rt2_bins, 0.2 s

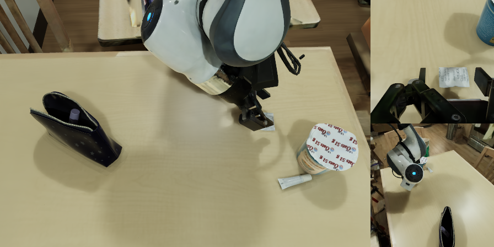R 455 64 38, 12 70 -70, 99 -17 0, 71. Camera 731 -159 550, -46 6 -89, 11 99 0

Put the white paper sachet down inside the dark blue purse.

0 129 129 120 128 128 128 49
